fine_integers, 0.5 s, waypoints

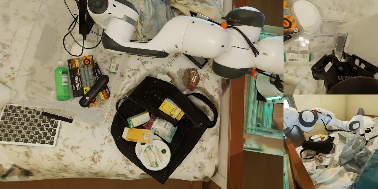R 816 -169 91, 11 -25 -96, 12 -96 27, 33. Camera 582 269 1038, 2 -13 -99, -99 -16 0
81634,-16851,9111,28676,1905,1295,3342

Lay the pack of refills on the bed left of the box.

81655,-15556,10250,28758,2017,1426,0
